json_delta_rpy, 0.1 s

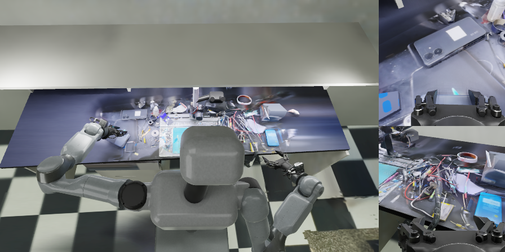R 296 -452 97, 75 31 -58, 39 -92 2, 89. L 513 453 10, 51 -27 -82, -49 -87 -1, 62. Camera -167 16 1283, 48 0 -87, -1 -100 0

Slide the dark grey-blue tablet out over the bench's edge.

{"left": {"position": {"x": -8.5, "y": 4.0, "z": 0.3}, "grip": 0.68}}
